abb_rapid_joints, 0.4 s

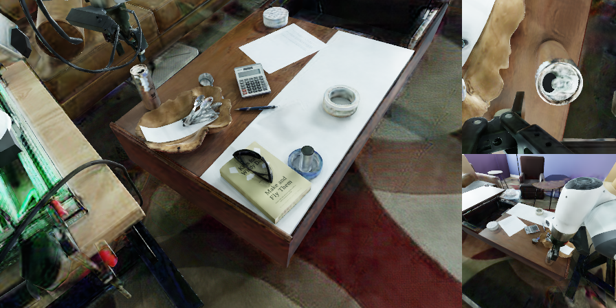R joints 33 45 -1 -132 -2 178 14, 397 241 199, 0 -1 -100, -32 95 -1, 82. Camera 148 -593 716, 34 52 -79, 76 -65 -10
MoveAbsJ [32.6,45.5,-1.3,-132.5,-1.9,178.5,13.8], vmax, fine, tool0;
g_MoveTo 81.8;

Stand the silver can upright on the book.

MoveAbsJ [31.4,45.6,-0.6,-132.2,-1.3,178.5,13.1], vmax, fine, tool0;
g_MoveTo 81.7;
